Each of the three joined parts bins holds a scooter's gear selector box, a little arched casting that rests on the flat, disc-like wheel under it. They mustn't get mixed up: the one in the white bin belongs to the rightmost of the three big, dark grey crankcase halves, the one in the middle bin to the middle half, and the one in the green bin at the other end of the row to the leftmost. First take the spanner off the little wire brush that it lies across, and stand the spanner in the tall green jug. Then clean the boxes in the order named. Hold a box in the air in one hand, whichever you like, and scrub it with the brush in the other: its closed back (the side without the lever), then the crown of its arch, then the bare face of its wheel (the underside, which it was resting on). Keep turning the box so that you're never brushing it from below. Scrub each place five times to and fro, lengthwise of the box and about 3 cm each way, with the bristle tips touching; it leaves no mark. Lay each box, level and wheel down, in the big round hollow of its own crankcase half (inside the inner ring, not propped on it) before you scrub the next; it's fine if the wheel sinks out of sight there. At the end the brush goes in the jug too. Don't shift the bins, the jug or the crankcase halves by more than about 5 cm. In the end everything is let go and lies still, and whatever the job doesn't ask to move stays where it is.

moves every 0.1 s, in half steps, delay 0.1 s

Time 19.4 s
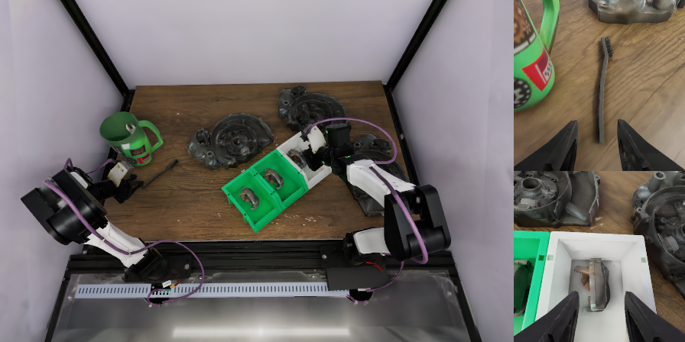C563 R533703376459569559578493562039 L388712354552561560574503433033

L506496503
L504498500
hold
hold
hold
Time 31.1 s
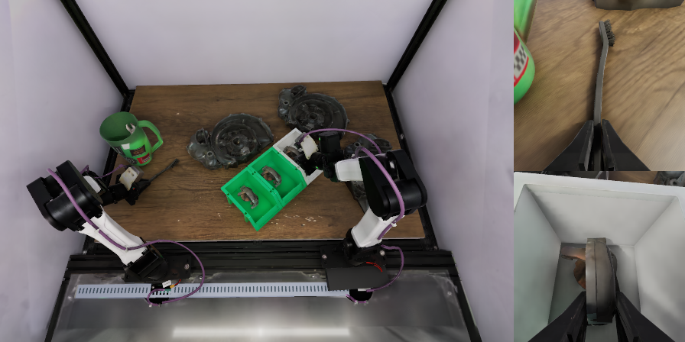C563 R530721380455570556573493568022 L392725357554559561573503432006

R502386504 L494436499
R493350509510494501490 L507406511506506503495
R484322517522490502490 L518376526514512505495
R475330512534480497490 L556346547527530509495
R472352499541472494490 L589330559533542511495
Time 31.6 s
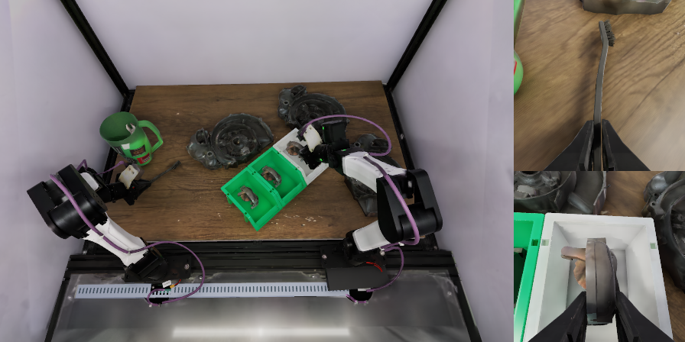C563 R531702379456571555573493568022 L396715355555564554570499429006

R467384491545466488490 L619330561537554511495
R461398490547462486490 L631334560541558510495
R456400494555462487490 L633340563545558508495
R456400498561462488490 L635344565547560508495
R456404496565462488490 L636342569553560509495
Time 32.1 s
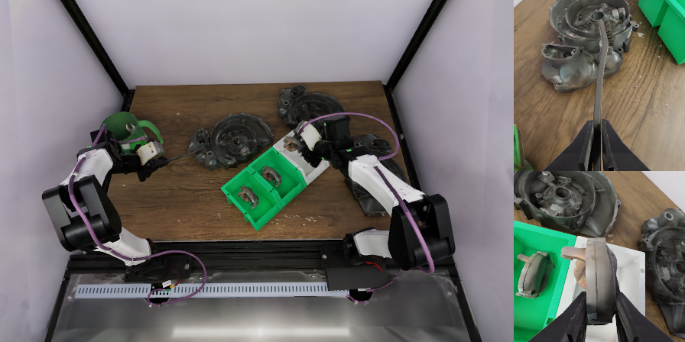C563 R526691373452566557558475577022 L422693365568563539539515409006

R458410496565462488490 L638340571558560507495
R456416498567464488490 L638348571560560506495
R456412500571464491490 L640358569560558506495
R454410500575466491490 L642364567564558506495
R454404498577466493490 L645364564570558506495
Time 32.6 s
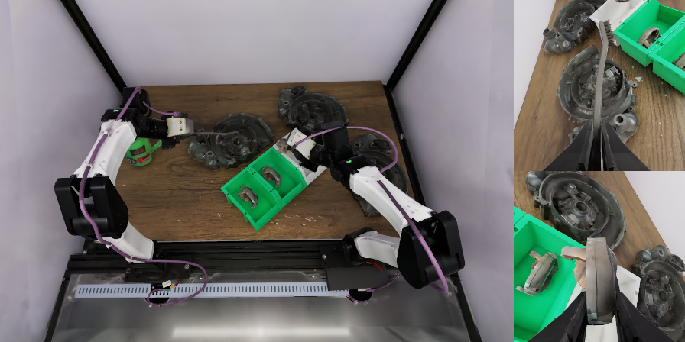C563 R521687368447559560540455580022 L448673375575560529504540409006

R456402502575470495490 L634376555570554504495
R457402504572474499490 L622390548570550504495
R465406509564480502490 L594416529562542506495
R471410509556484505490 L573430519556536505495
R477414514547488508490 L540448506540524498495
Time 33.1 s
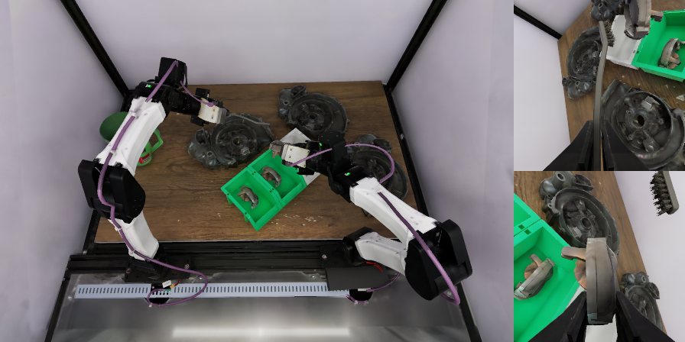C563 R516684364441549564522434571022 L473661383578559523471566430006

R481418514539492512490 L516456498529516493495
R483424514535494513490 L506456501523510490495
R485426513533494513490 L504452502521508488495
R485428513531494513490 L505438507523508486495
R485428513531494513490 L505432507525508486495
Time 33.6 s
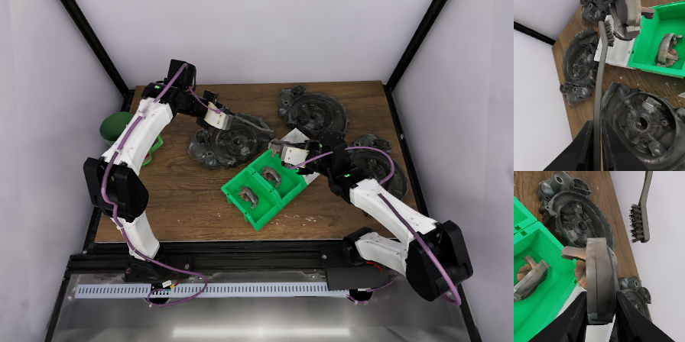C563 R515682365440546565521430569022 L475664381577561521466566432006

R485430511529496513490 L505432507526508484495
R485440511525496512490 L505432507526508484495
R487454509519496510490 L506434505523506486495
R491470509513498507490 L506444501517506488495
R495482506508498505490 L506460499511506491495
